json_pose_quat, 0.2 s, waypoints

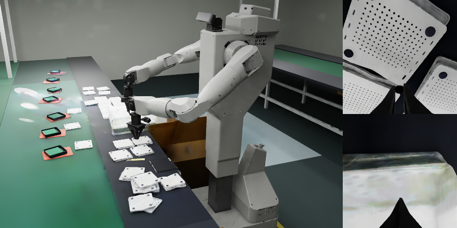R 526 -319 157, 8 0 -100, 100 0 8, 0. L 524 -113 50, -1 0 -100, -49 87 0, 10. Camera 972 1695 876, -33 -88 -34, -94 35 0
{"right": {"position": [0.526, -0.319, 0.157], "rotation": [0.029, 0.707, 0.706, 0.029], "gripper": 0.000}, "left": {"position": [0.524, -0.113, 0.050], "rotation": [0.004, 0.252, -0.968, 0.001], "gripper": 0.010}}

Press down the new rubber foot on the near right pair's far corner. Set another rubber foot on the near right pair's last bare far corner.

{"left": {"position": [0.525, -0.114, 0.044], "rotation": [0.003, 0.253, -0.968, 0.003], "gripper": 0.004}}
